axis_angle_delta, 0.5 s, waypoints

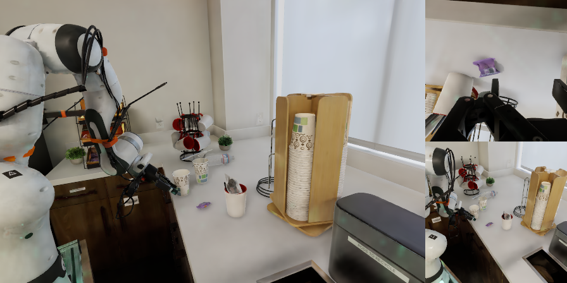R 465 231 73, 65 -38 -66, 36 92 -17, 66. Camera 135 -560 521, 55 79 -27, 81 -58 -6

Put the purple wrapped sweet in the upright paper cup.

position: 5.9 -9.4 -0.1; rotation: 0.62 0.59 0.52 21.7; gripper: 6.6
